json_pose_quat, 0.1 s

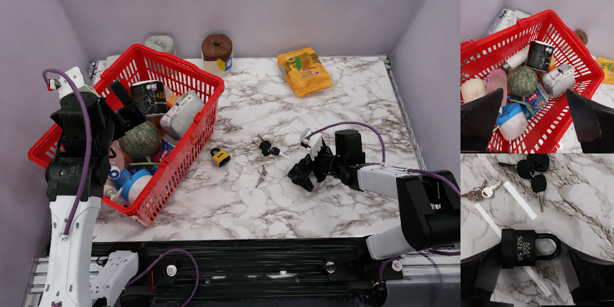R 296 -174 19, 47 63 -61, 80 -60 0, 89. L 286 311 331, 91 16 -38, 29 -91 31, 104. Camera -162 56 938, 49 -1 -87, -2 -100 0
{"right": {"position": [0.296, -0.174, 0.019], "rotation": [0.197, -0.802, -0.405, -0.393], "gripper": 0.089}, "left": {"position": [0.286, 0.311, 0.331], "rotation": [0.049, 0.802, 0.212, 0.557], "gripper": 0.104}}

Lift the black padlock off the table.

{"right": {"position": [0.292, -0.170, 0.020], "rotation": [0.211, -0.795, -0.406, -0.397], "gripper": 0.048}, "left": {"position": [0.287, 0.311, 0.331]}}
